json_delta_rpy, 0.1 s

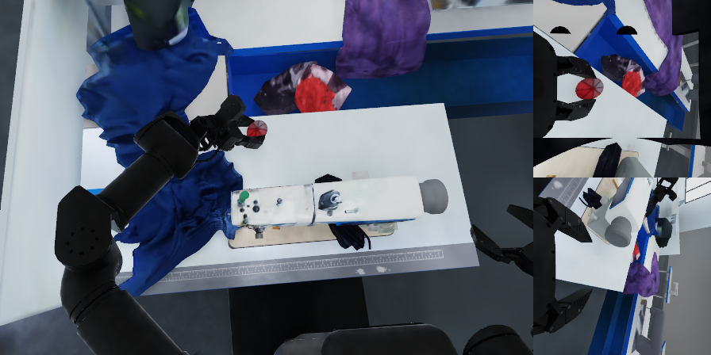R 268 -462 156, 76 28 -59, 37 -93 4, 108. L 578 118 68, 30 -55 -78, -88 -48 0, 53. Camera 240 121 948, 21 -3 -98, -8 -100 1

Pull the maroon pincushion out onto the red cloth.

{"left": {"position": {"x": -3.4, "y": -12.6, "z": -2.8}, "rotation": {"roll": -0.3, "pitch": 0.0, "yaw": -3.6}, "grip": 0.27}}
